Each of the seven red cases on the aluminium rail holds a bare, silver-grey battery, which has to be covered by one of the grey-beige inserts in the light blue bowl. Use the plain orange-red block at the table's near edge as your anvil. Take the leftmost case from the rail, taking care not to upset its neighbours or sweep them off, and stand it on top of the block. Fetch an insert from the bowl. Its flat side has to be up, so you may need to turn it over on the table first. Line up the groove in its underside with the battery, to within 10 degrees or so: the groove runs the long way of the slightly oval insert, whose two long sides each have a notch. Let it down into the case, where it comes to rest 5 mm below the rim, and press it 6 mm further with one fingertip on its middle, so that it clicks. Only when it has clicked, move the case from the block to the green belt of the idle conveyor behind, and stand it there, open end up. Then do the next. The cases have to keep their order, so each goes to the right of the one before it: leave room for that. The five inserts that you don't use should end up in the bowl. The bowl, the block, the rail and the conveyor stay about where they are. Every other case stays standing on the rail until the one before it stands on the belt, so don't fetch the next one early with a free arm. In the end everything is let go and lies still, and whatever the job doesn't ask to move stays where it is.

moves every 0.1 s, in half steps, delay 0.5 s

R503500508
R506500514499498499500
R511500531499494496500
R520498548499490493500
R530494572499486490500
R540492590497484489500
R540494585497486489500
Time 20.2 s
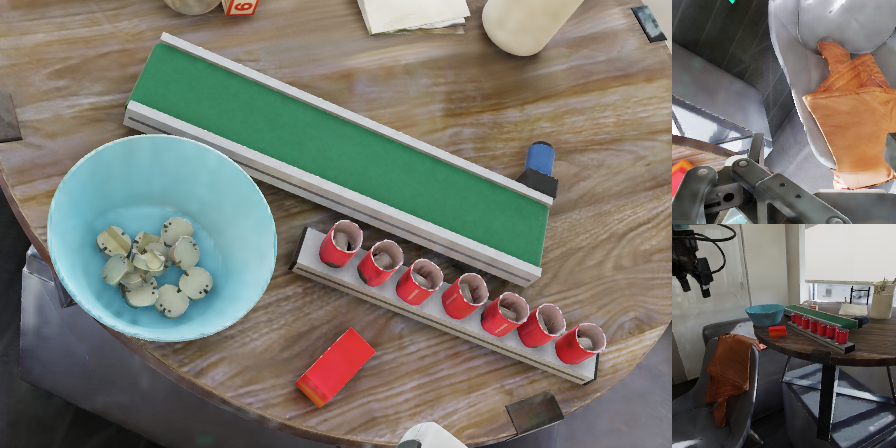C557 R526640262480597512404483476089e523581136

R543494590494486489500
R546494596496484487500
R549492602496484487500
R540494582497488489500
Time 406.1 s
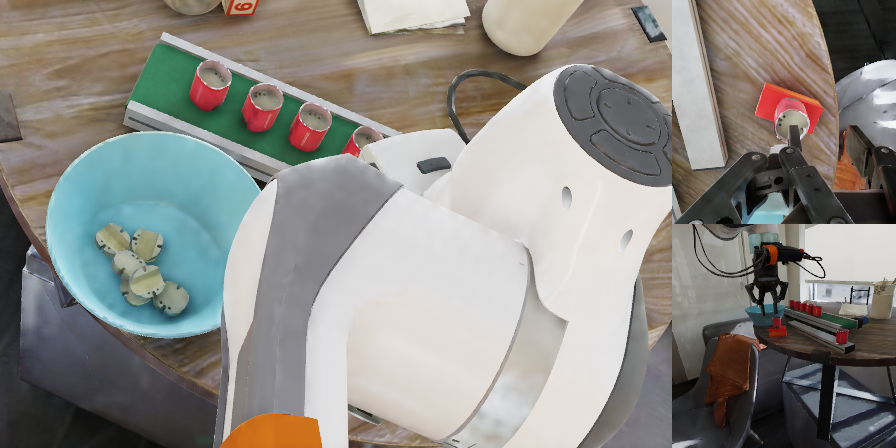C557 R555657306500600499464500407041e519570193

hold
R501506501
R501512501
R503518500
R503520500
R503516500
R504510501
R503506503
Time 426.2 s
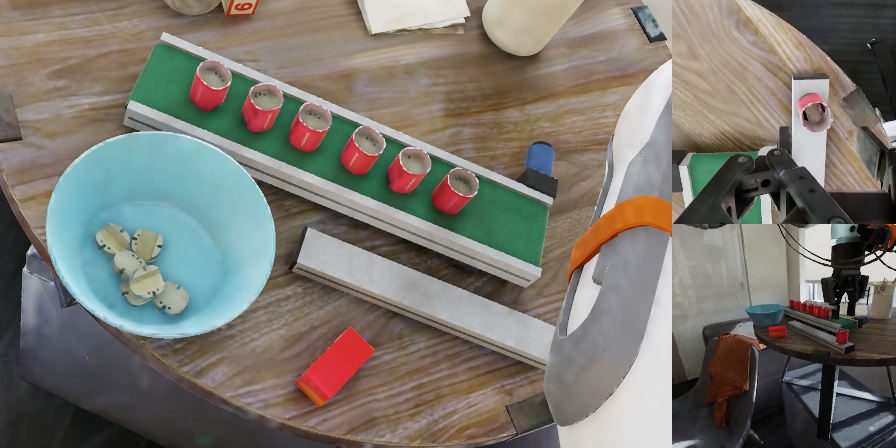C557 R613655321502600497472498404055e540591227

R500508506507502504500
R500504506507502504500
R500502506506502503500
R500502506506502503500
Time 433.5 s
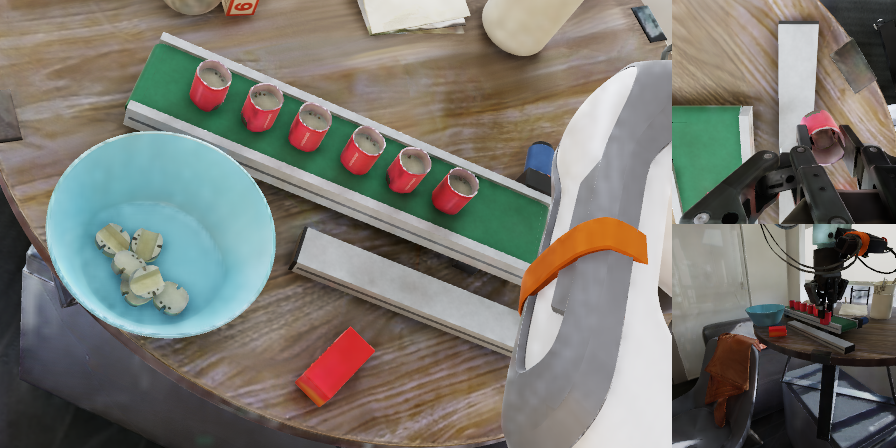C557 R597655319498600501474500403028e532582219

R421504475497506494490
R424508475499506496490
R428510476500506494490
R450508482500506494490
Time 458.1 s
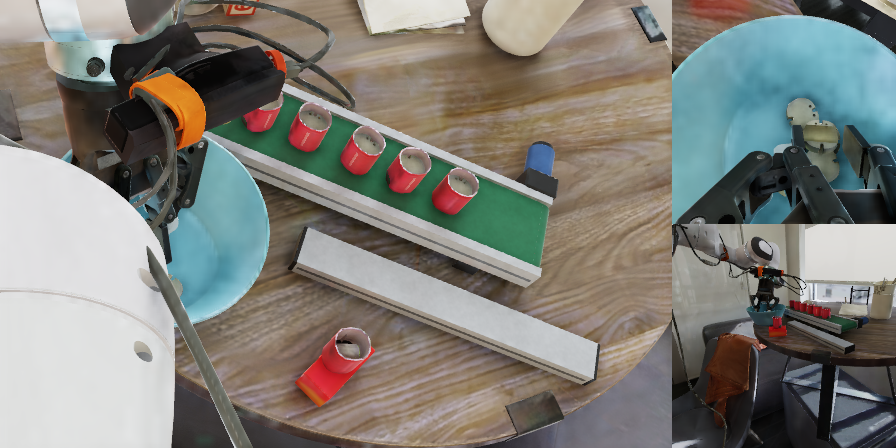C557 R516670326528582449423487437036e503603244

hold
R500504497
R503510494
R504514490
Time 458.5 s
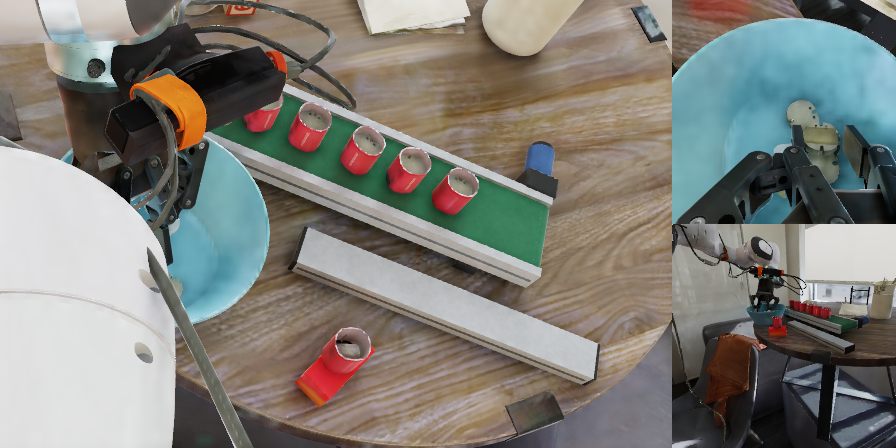C557 R517670326528581449423488437036e503602244

R503510492
R501504493
R501500496
hold
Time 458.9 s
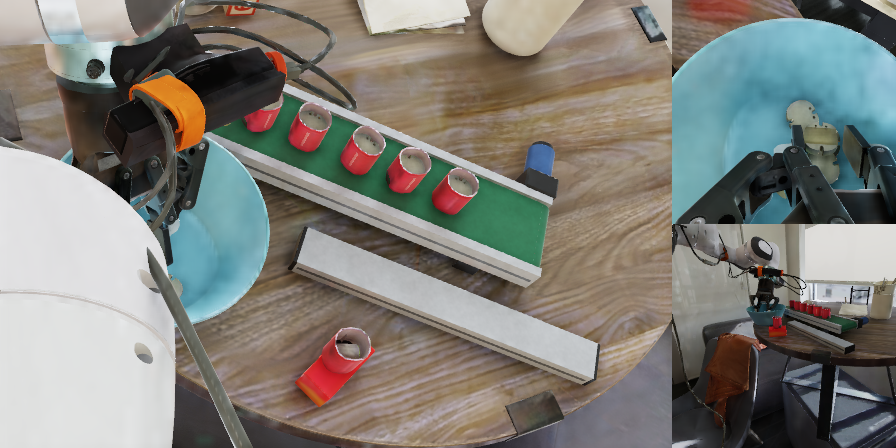C557 R517671326528582449423488438036e503602244

hold
hold
hold
hold
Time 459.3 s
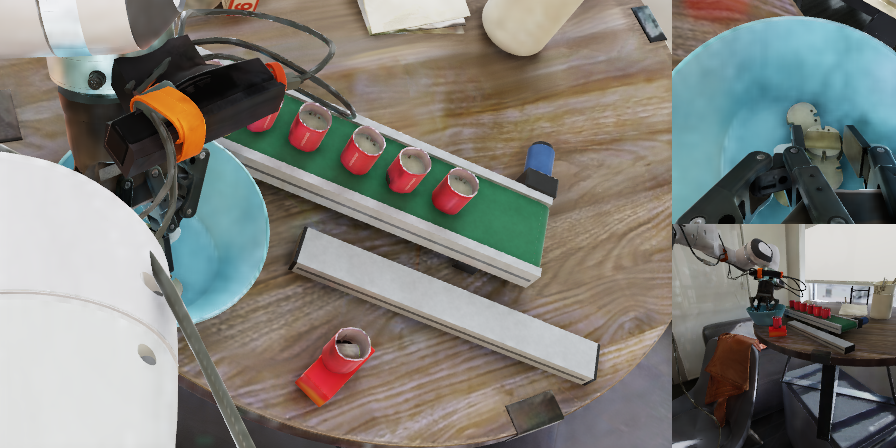C557 R517672325528581449423488438036e503601243

hold
R499500501500500500464
R499500501500500500464
R499500501500500500467
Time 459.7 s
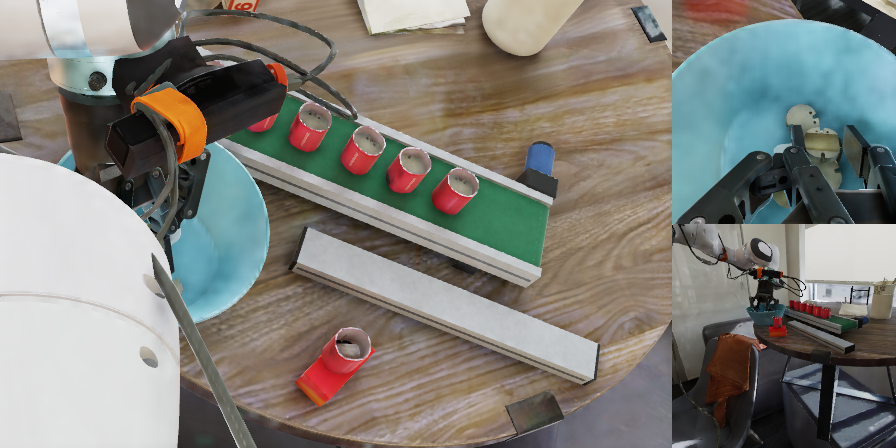C557 R517672324528581449423488438036e503600243

R499500501500500500475
R500500500500500500475
R500500500500500500475
hold
hold
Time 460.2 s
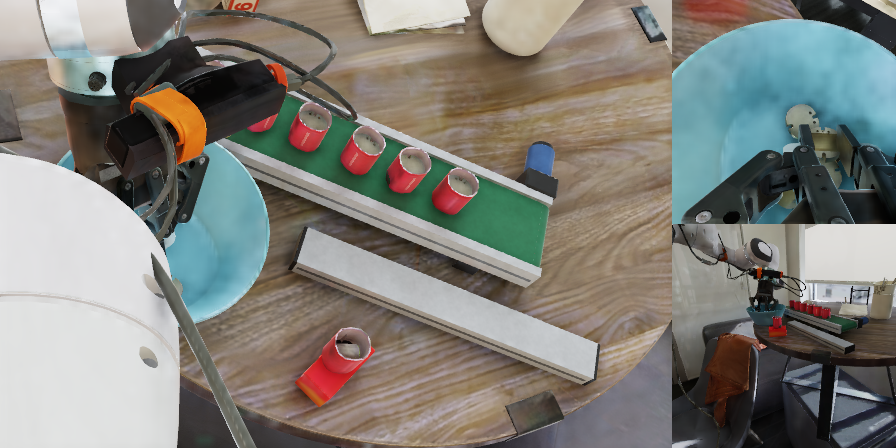C557 R517672324528581449423488438025e503600243

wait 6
R500494503
R497486506
R497472508
R494458511
R500450508503502503490
R507448507509502506490
R517454503517502511490
R525456500526504517490
R532464493534504522490
R534468483540506528490
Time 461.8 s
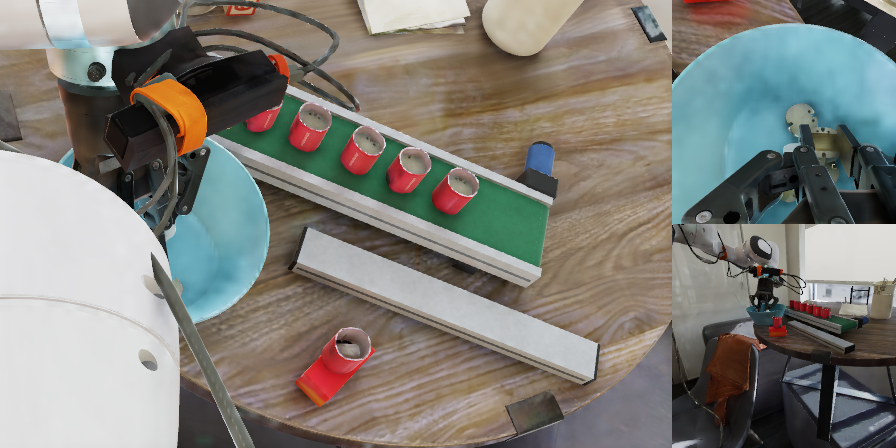C557 R517668326528582451422489438025e504600242

R534474472541506532490
R534476463543506534490
R537480460544504535490
R539484460544504535490
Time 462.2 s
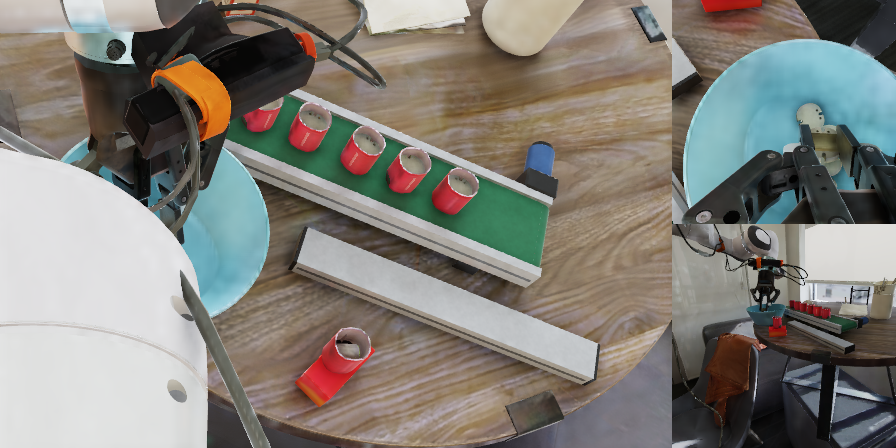C557 R520661329526589461422495437025e506593237

R542486460545502534490
R545486463545502534490
R549488464545502534490
R551486466545502534490
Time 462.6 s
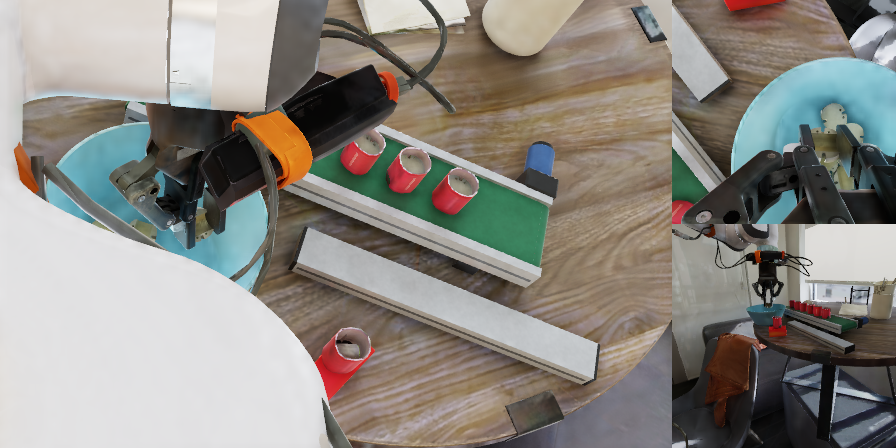C557 R527657329514597482421500439025e511581222

R554488469547502532490
R556486471545502531490
R558488473545504531490
R561488476545504531490
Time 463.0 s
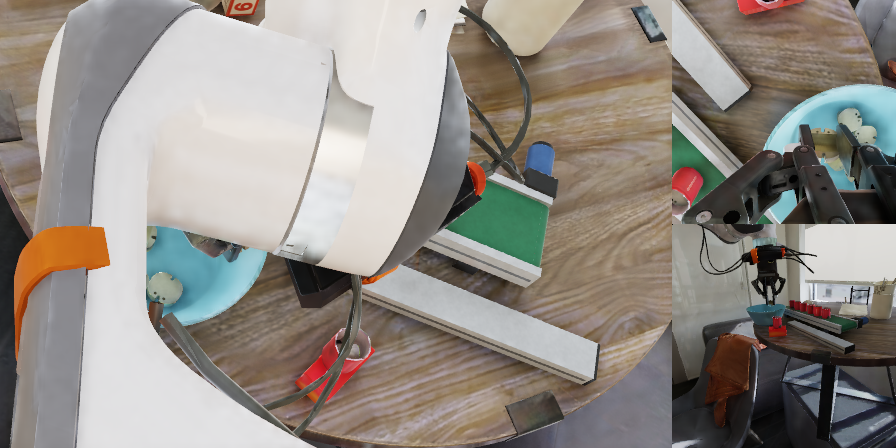C557 R535654326500600505419502441025e516573205

R564488478548502531490
R565488480547502529490
R568490483548502528490
R568490486548504528490
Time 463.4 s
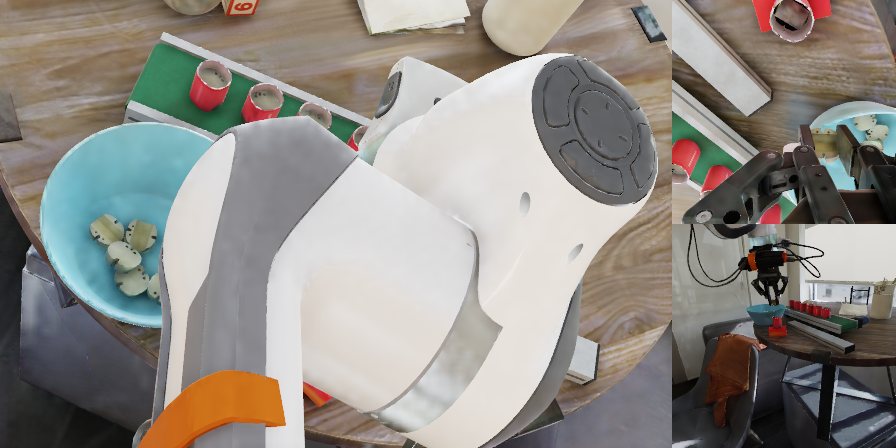C557 R544653323486595527417503444025e519570192

R569492487548504528490
R568494488550504527490
R569496490550502527490
R568498491550502527490
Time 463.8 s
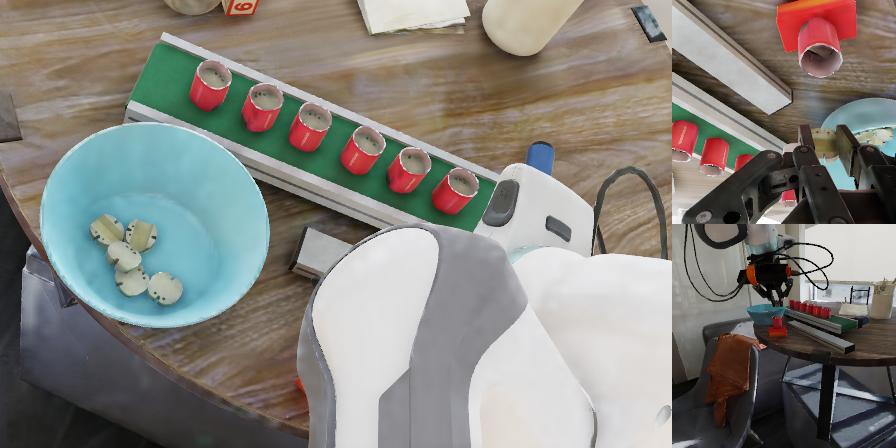C557 R553653320472584547416502446025e521569185

R572504495547500527490
R579512500547502524490
R582526502541502518490
R585536505537502514490
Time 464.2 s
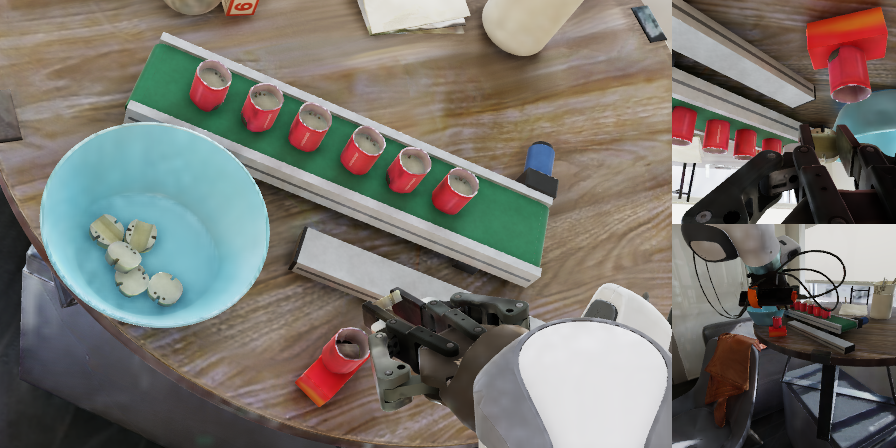C557 R562654316463566565414501450025e524569183

R569528510525500506490
R562530514518500501490
R555526521516500499490
R550516521514500497490
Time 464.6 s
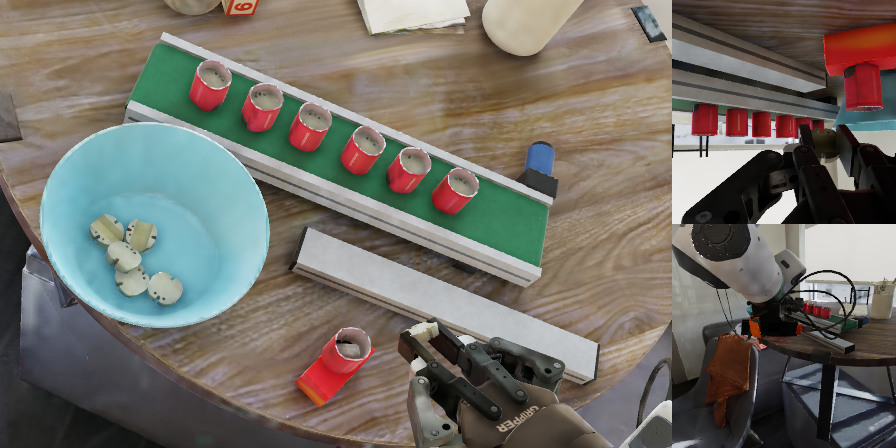C557 R570656313455545577413497451025e527570187

R548518520513500496490
R545516520511500494490
R543512520511500494490
R540508520510502493490
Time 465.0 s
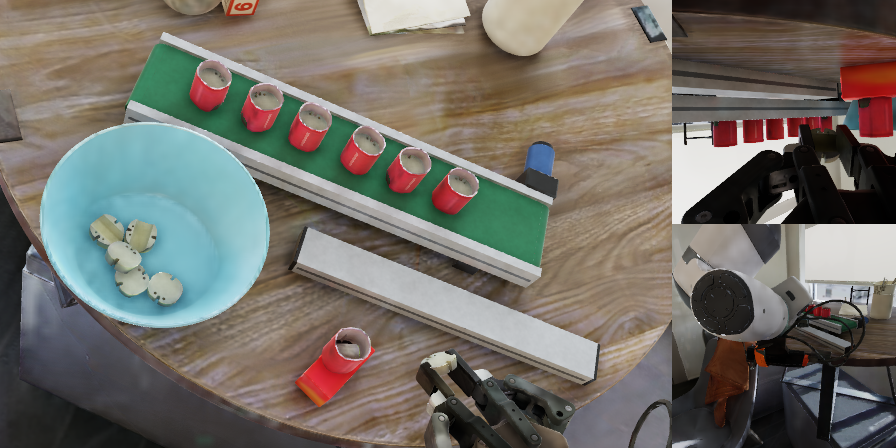C557 R575663311453536580413495451025e529572196

R538506518510502493490
R535502518511502494490
R534496517511500494490
R534498517511500494490
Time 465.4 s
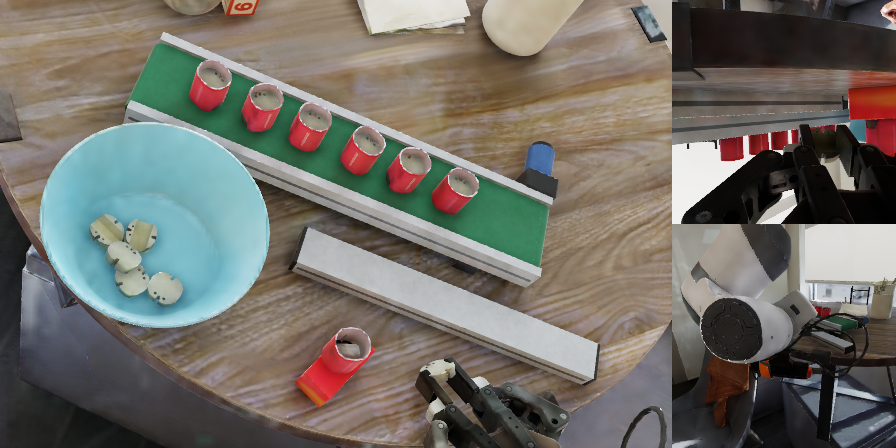C557 R577669311452535581413495451025e530574202

R533498518511500494490
R534496520511502494490
R533492521511502494490
R531488520511502494490
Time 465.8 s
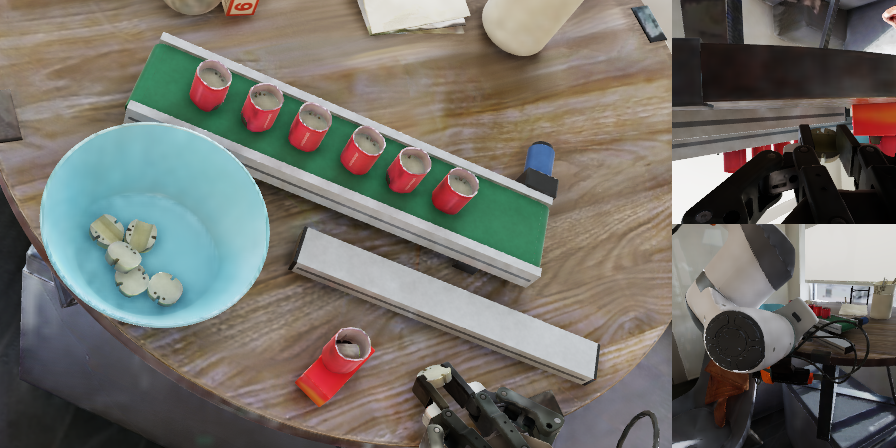C557 R578672311452535581413495451025e530575205

R531484520511500494490
R531484520511500494490
R528488517508500494490
R520496511504500496490
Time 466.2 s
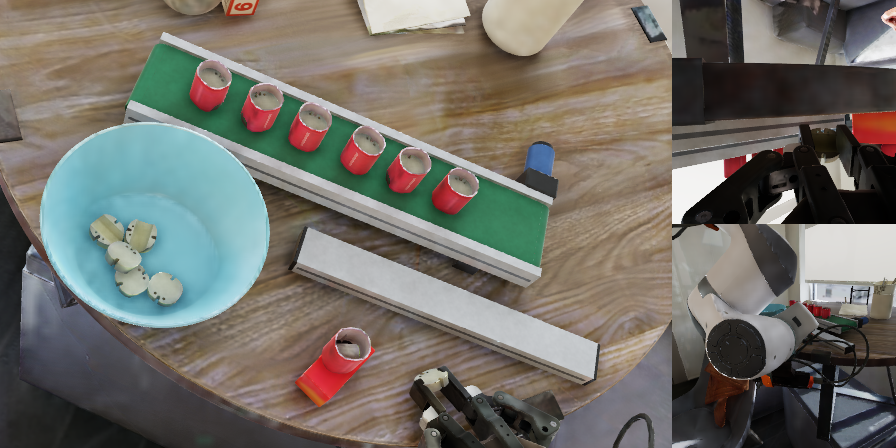C557 R578673311452535581413495451025e531576207

R509500506
hold
hold
R499498499
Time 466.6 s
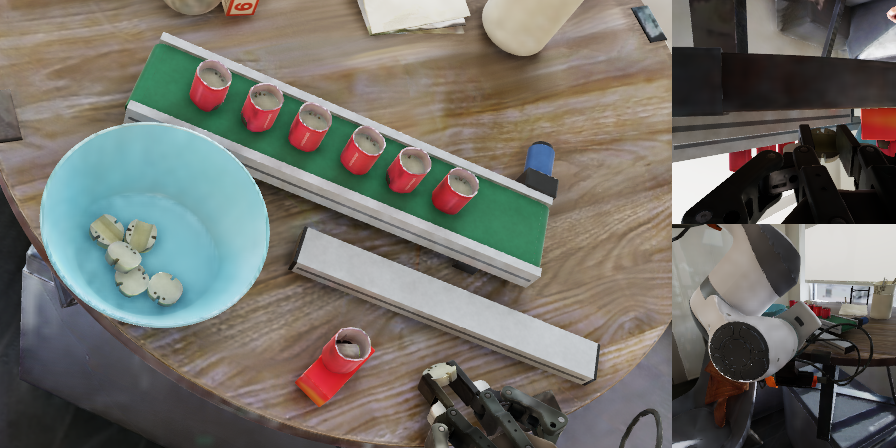C557 R581672312453533582413499451025e531576208

R497496497
R497496497
R497496497
R497496497
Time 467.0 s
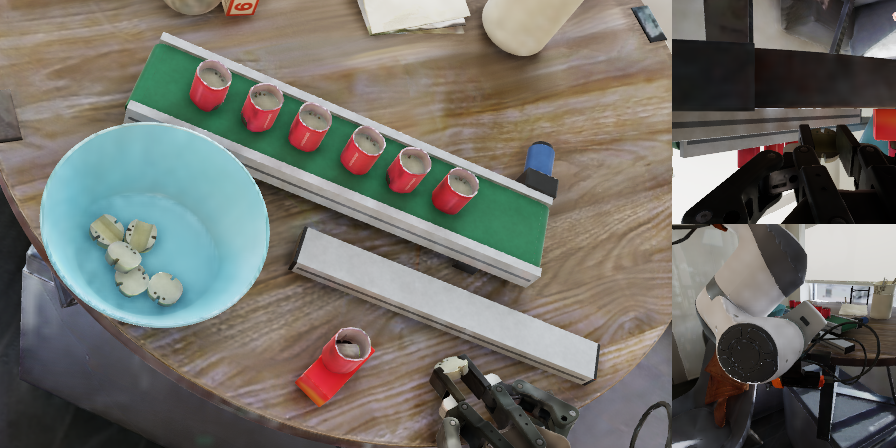C557 R582672313453533582413500451025e532577210

R497496497
R497496497
R497496497
R497496497
R497496497
hold
hold
R497502497
R497504497
R499504499
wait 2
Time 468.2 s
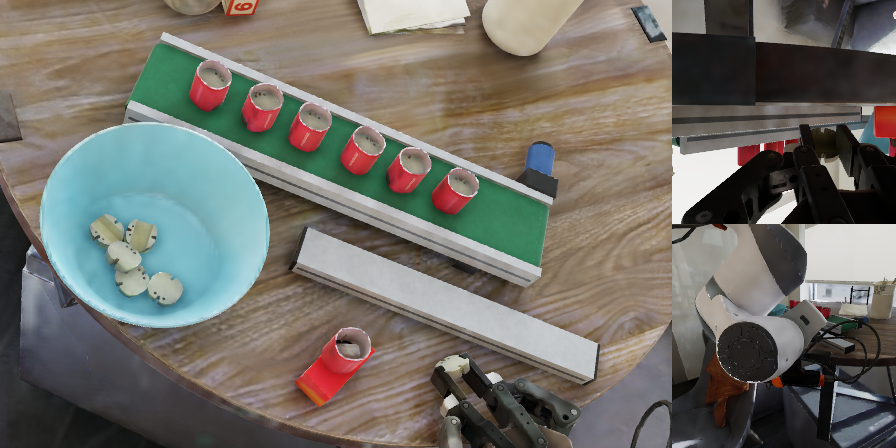C557 R582671313453532582413500451025e531577210

R501506501
R501512501
R501518501
R501520501
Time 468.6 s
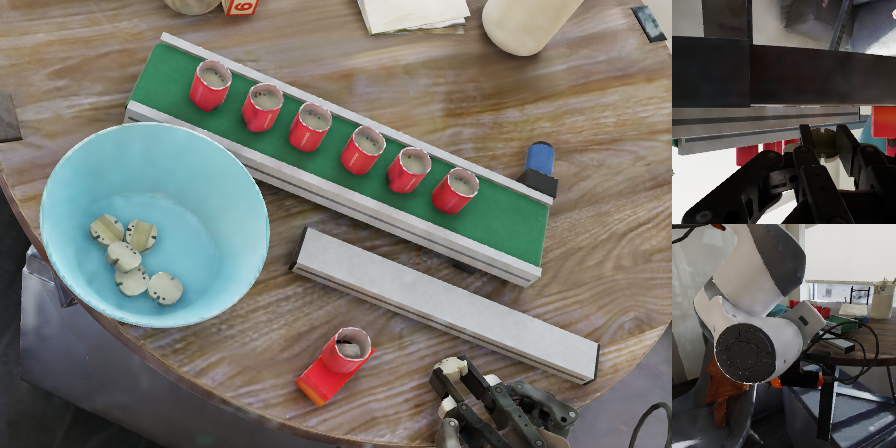C557 R581672313453532582413500451025e531577210

R503518503
R504516504
R506514506
R506512506
R506512506
R506508506
R506504506
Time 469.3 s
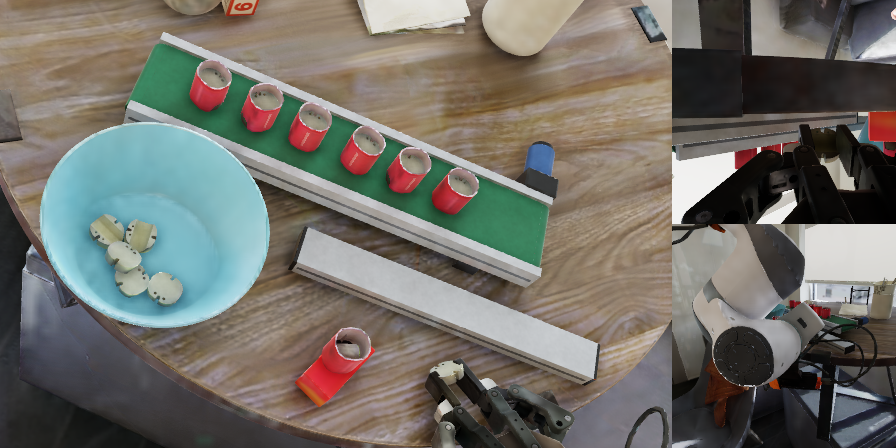C557 R581672312453532582413499451025e531577210

R503500506
R503496506
R501496504
R499496501
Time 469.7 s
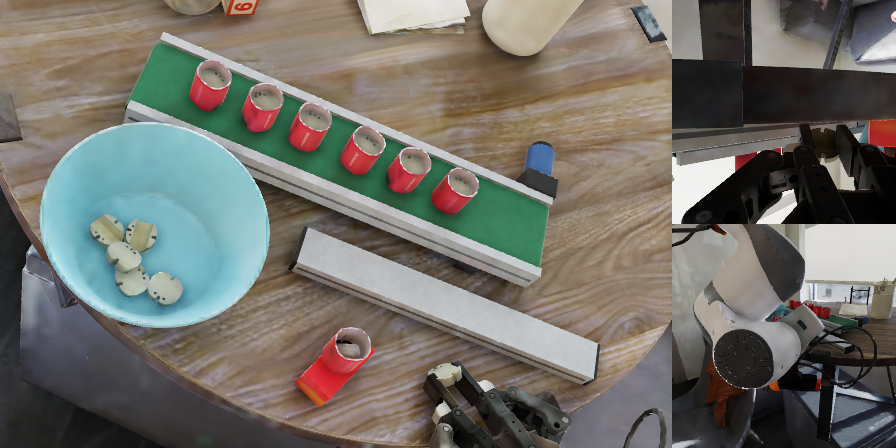C557 R581674312454533582413499451025e532577210

hold
hold
hold
hold
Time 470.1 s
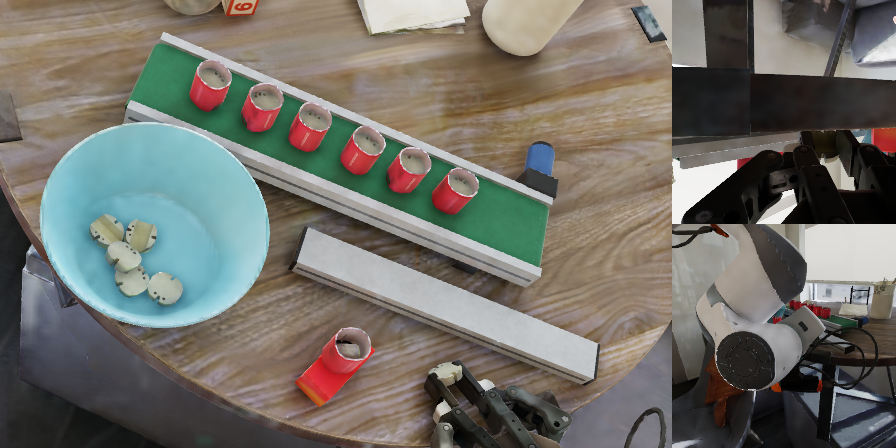C557 R582674313454533582413500451025e532578211

R501500499500500500514
R501500499500500500511
R500500500500500500511
hold
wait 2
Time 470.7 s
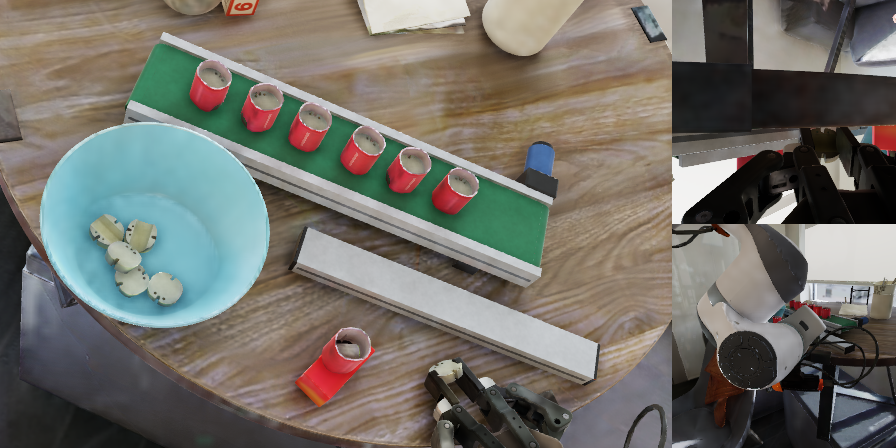C557 R582674313454533582413500451025e532578211

hold
hold
hold
hold
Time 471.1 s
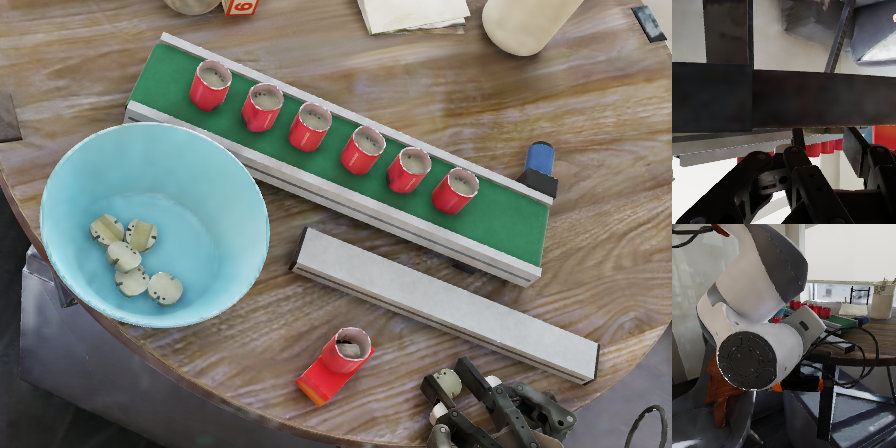C557 R582674313453533582413500451036e532578211

hold
R503494494
R504488490
R508478486
R508470480
R504470482493502501500
R500474480489502503500
R496480482476504504500
R496486484466508503500
R493486487458512503500
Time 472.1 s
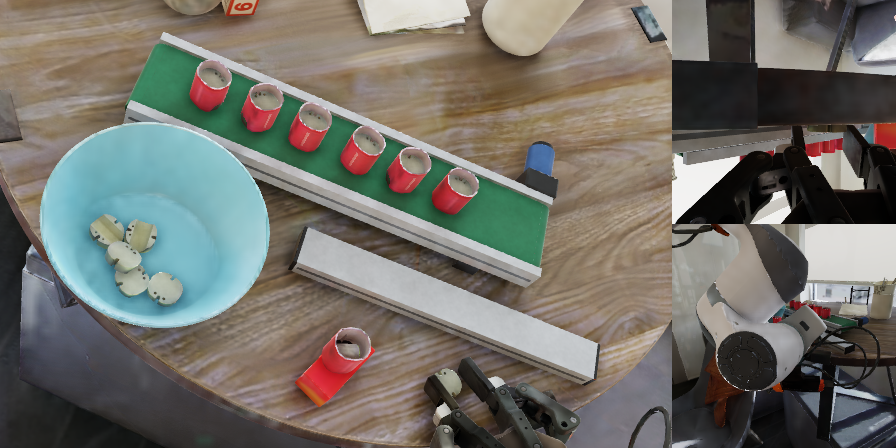C557 R583673313454532583413501451036e532578211

R491484492453516502500
R491484492451520502500
R493484490451522502500
R493486490452524500500
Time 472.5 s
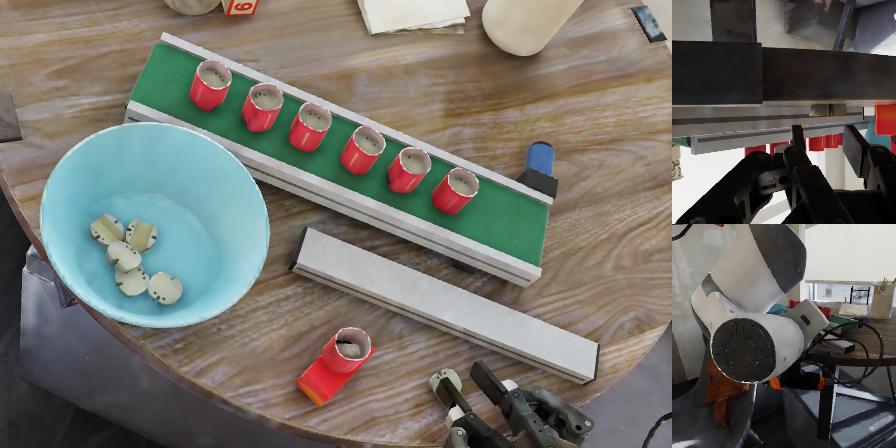C557 R584671311455537581412496453036e531576207

R493486490452526500500
R494488492453528499500
R494488492455530497500
R496488493456532496500
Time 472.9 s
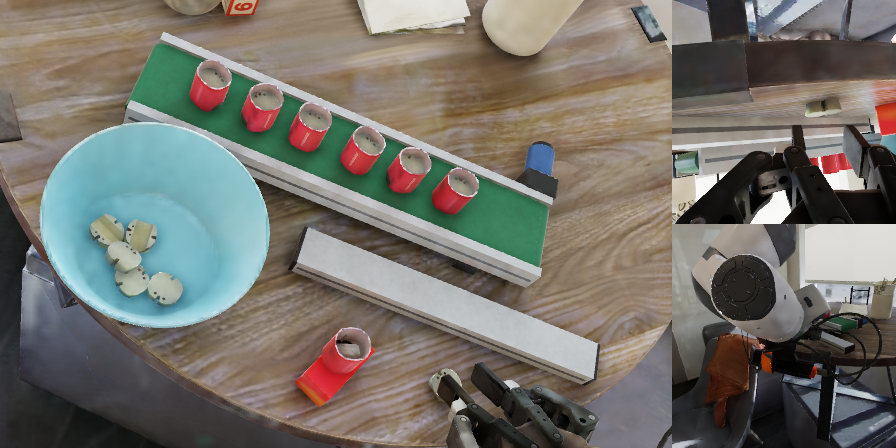C557 R584671311461556573408485463036e528573201

R499488493458532495500
R499486496460534492500
R500486497462536490500
R501486499463536489500
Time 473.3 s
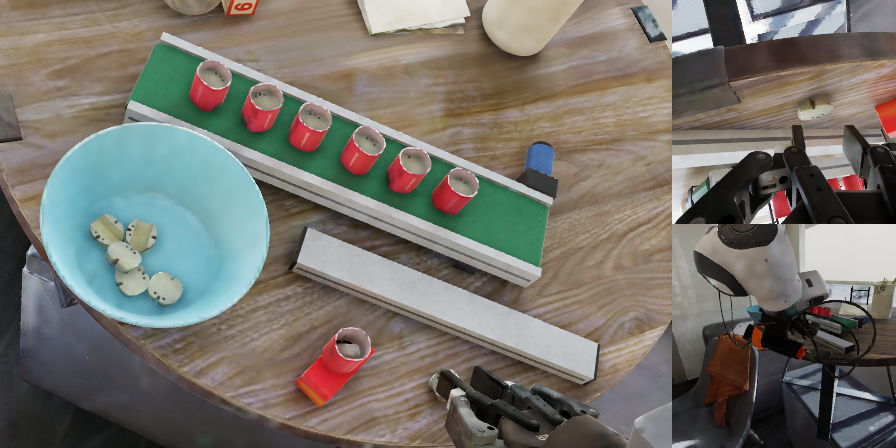C557 R583670310469572562405477479036e527572196

R500486500465536487500
R503486500467536487500
R503486500469536486500
R503486500472534486500
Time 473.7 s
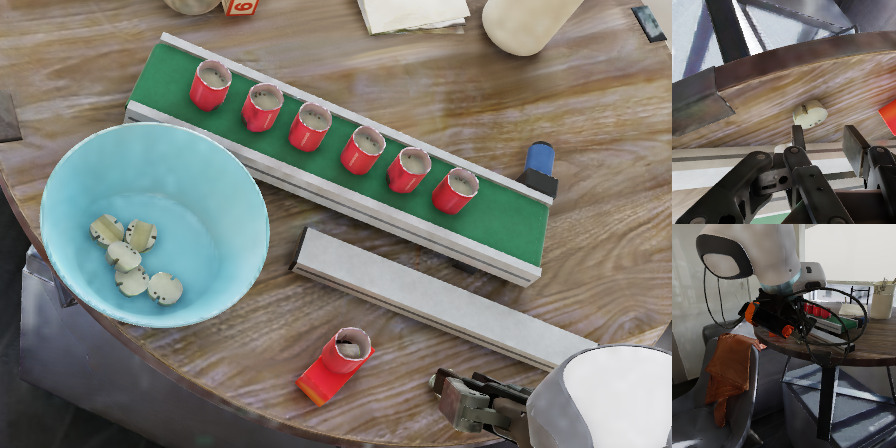C557 R583670309479585548403477499036e525571193

R501488501474530486500
R501490501479526487500
R503492503480522489500
R504494504484518490500
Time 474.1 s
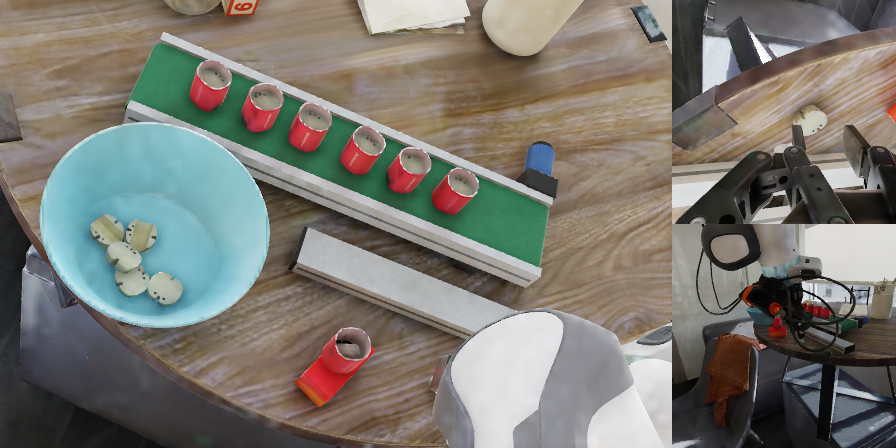C557 R583669309491594533403483519036e524571193

R504494504484516490500
R504494504487512490500
R504492504489510492500
R503494506491508492500
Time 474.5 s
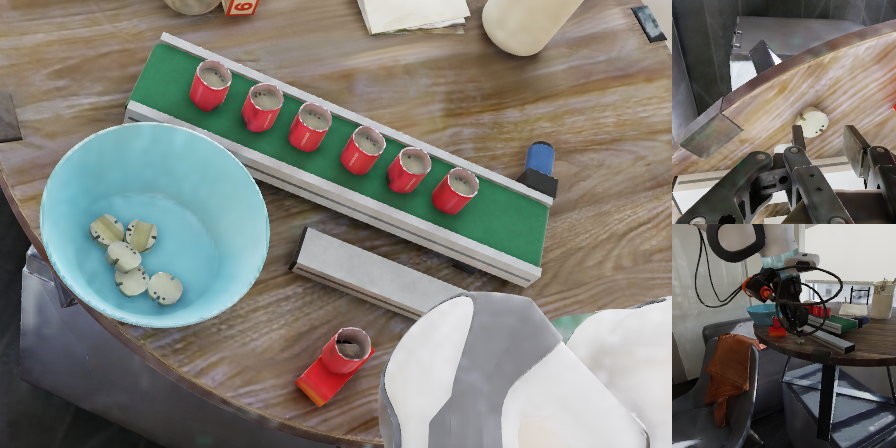C557 R582669308499597523406491534036e523571194

R503496506493508493500
R501500504496506493500
R501502504497504494500
R501500504497502494500
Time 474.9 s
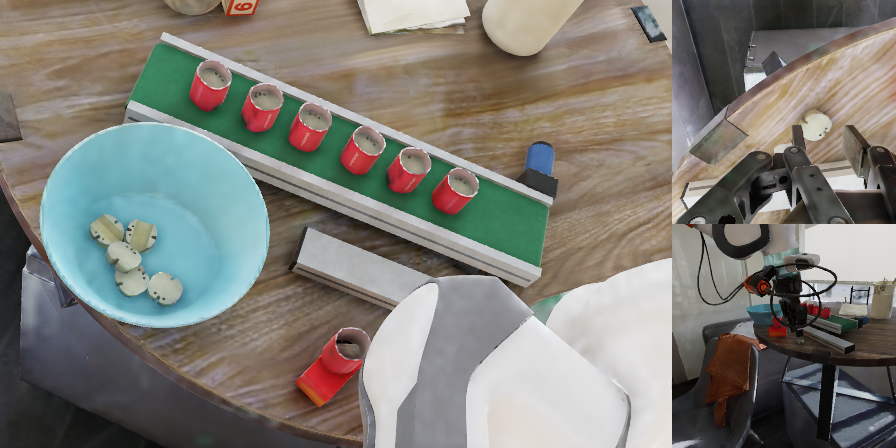C557 R582669308503598517408496540036e523571196

R501496504
R503494506
R503492506
R503492506
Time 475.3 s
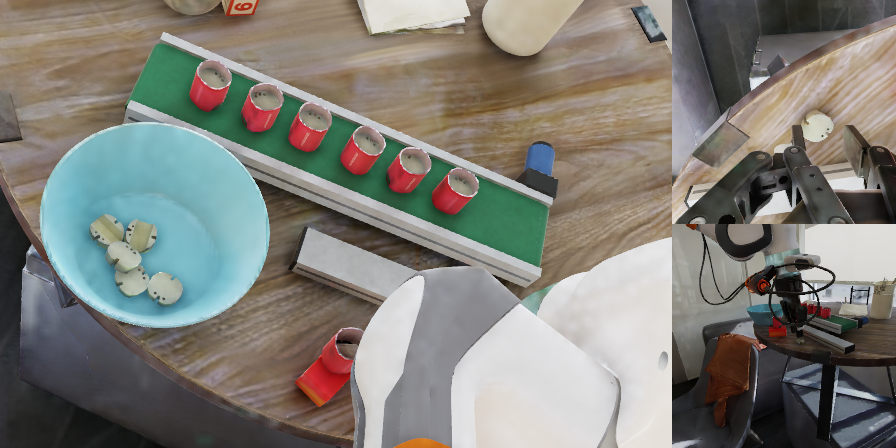C557 R583670308504599515409497542036e523571198

R500492506
R500496503
hold
hold
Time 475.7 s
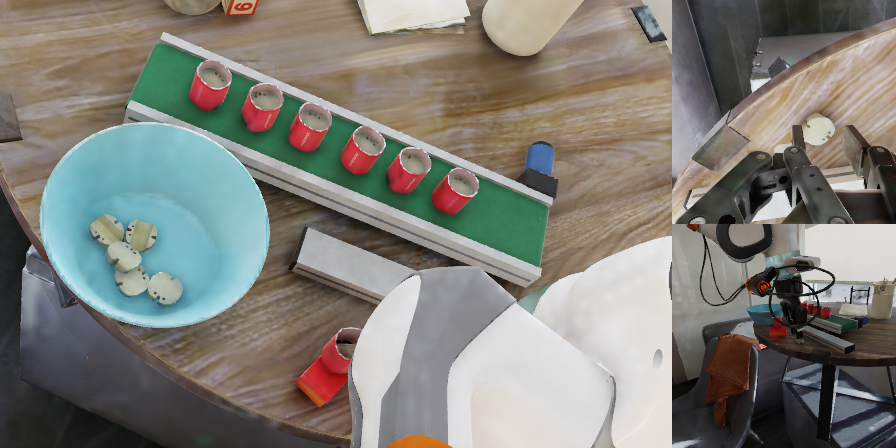C557 R583670308504599514409498542036e523572198

R504500499
hold
hold
hold
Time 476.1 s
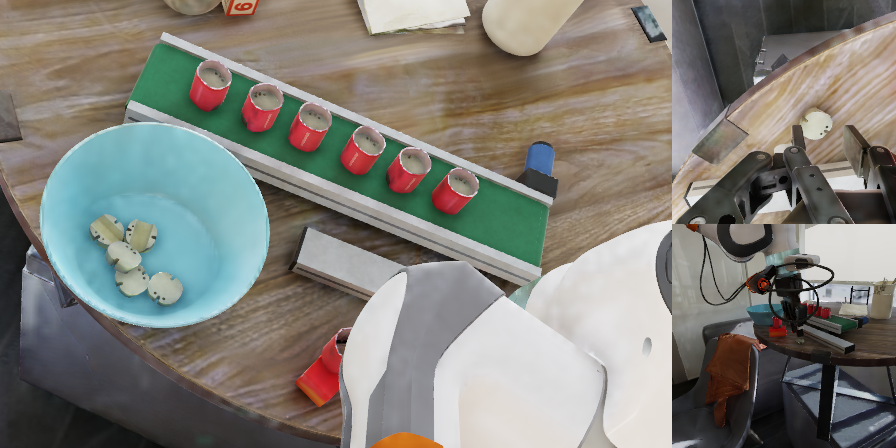C557 R582669309506599514409500543036e523572198

hold
R499506501
R500512503
R499516504
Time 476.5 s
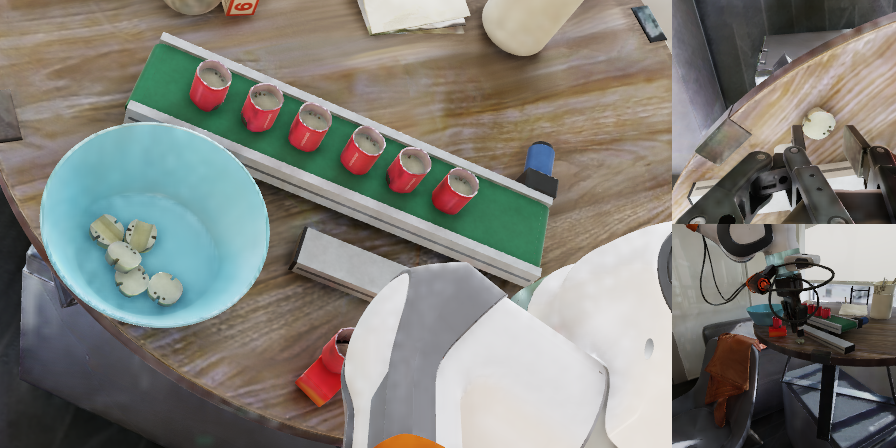C557 R583670309507599514410500543036e523572198

R500520506501502501500
R500522508
R501522510
R499516510
R497512508
R496506507
R496504507506502503500
R496504507506502503500
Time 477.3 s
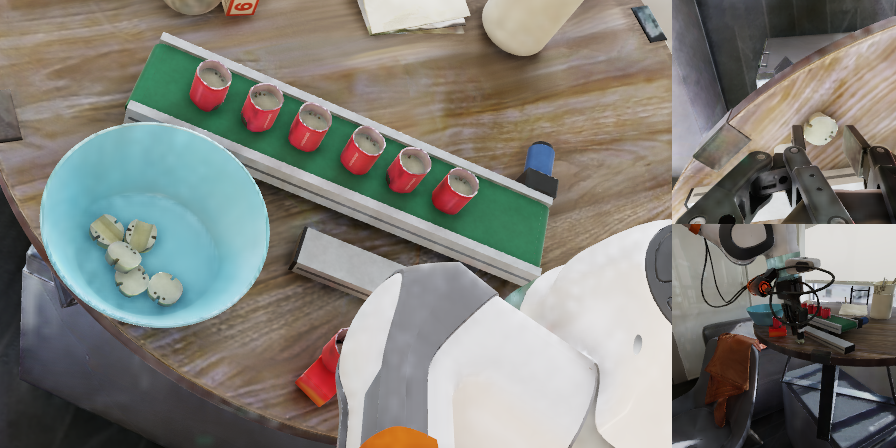C557 R583672309507599512410501543036e523572200

R496504507506502503500
R496504504
R496506501
R496504499
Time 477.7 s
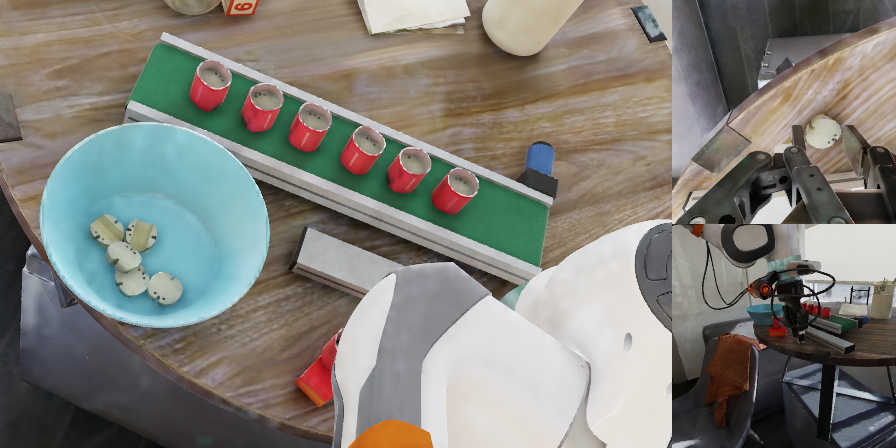C557 R583673309508599512410502543036e523572201

R497502497
hold
hold
hold
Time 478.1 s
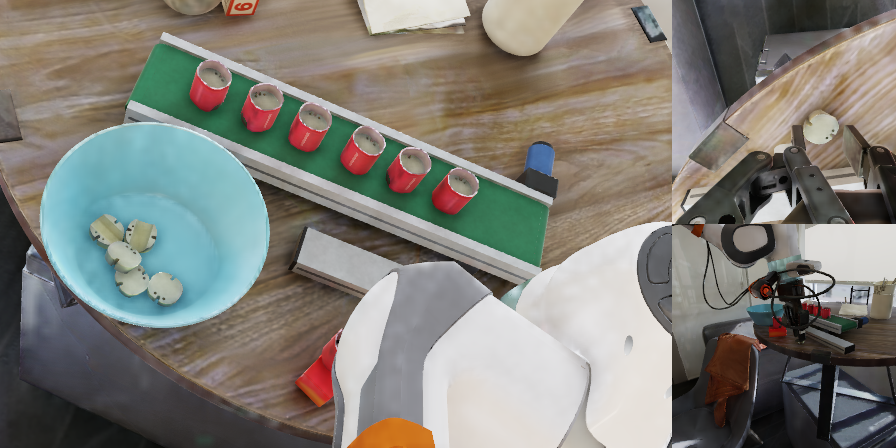C557 R583673310507599514410500544036e523572201

hold
R499504499
R500510500
R500514500
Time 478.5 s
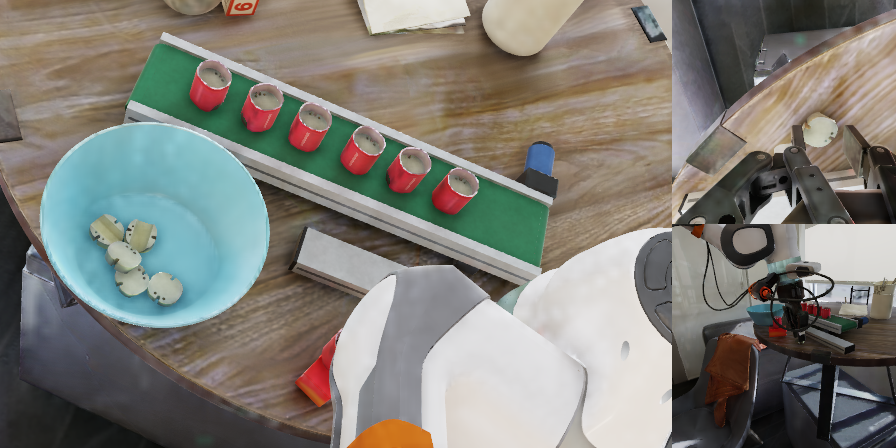C557 R583674310507599514410500544036e523572201

R500512500
R501510501
R503506503
R503504503
R503504503
R503504503
R503504503
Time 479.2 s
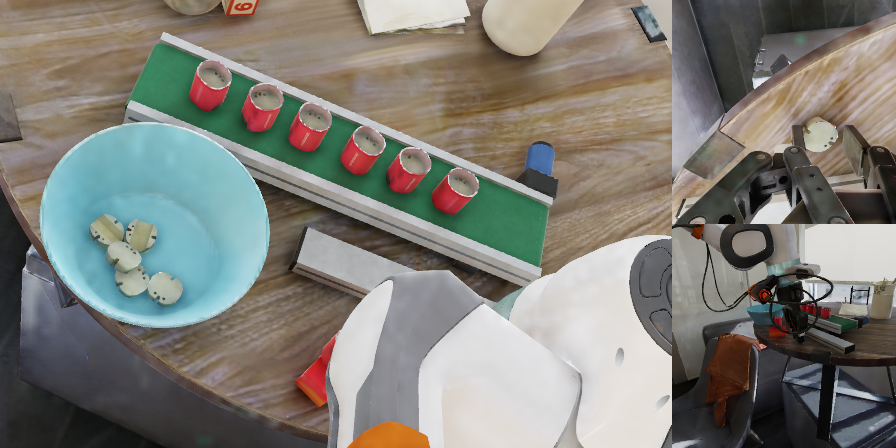C557 R583675310506599515410499544036e523572201

R503502503
R503502503
hold
hold
R503498503
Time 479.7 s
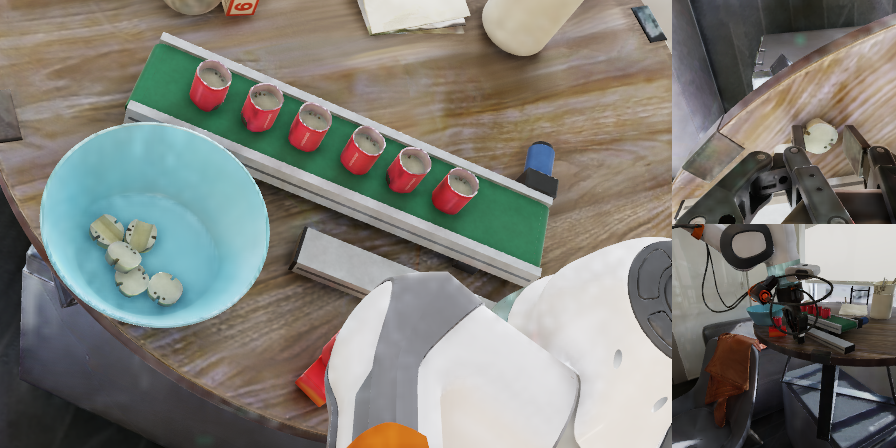C557 R583675310506599515410499544036e523572201

R501496501
R501496501
hold
hold
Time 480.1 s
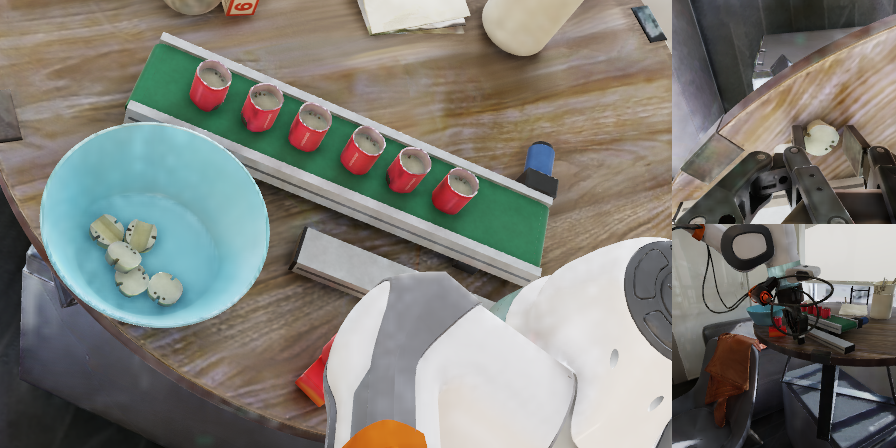C557 R583676310506599515410499544036e523572201

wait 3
R500500500497500500464
R500500500497500500464
R500500497497500500467
R500502497499500501476
R499502496499500501476
